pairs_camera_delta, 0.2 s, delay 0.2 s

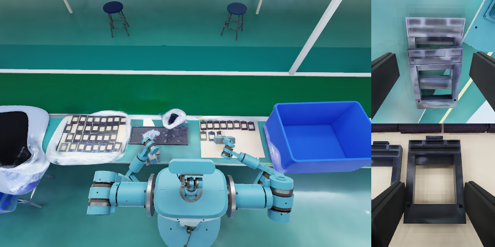R 278 112 1539, -3 -8 100, 100 -2 2, 51. L -238 258 1455, 1 51 86, 36 80 -48, 65. Camera 1403, -1 -51 -86

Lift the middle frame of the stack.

R: position x=+0 y=+1 z=+2 rotation rx=+0.0 ry=+0.3 rz=-0.2 grip=-11 | L: position x=-3 y=+3 z=+3 rotation rx=-0.1 ry=-0.8 rz=-1.3 grip=+1
